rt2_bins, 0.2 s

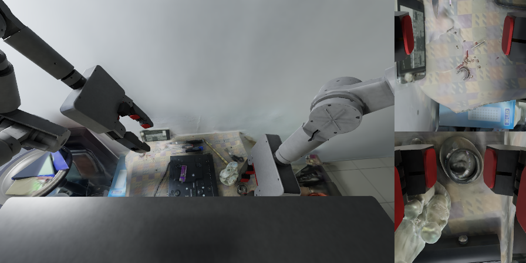R 297 -213 27, 0 5 -100, -100 6 1, 61. L 476 212 161, 8 -31 -95, -100 -3 -8, 106. Base. Head 0 52. Camera 139 -1 638, 61 -1 -79, -1 -100 1

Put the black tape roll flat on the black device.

0 128 129 125 128 128 128 89 128 128 128 128 128 128 0 128 128 128 128 128
